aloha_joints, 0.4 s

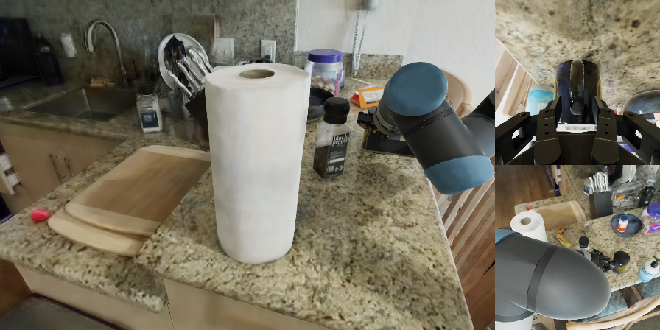R joints -174 -55 124 -200 -131 217, 580 29 84, 55 -60 -58, 73 68 -1, 38. Camera 156 602 384, 76 -38 -52, -46 -89 -2
[-3.044, -0.966, 2.170, -3.483, -2.280, 3.784, 0.45]

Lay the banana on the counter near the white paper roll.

[-3.030, -1.221, 2.204, -3.267, -2.203, 3.683, 0.45]
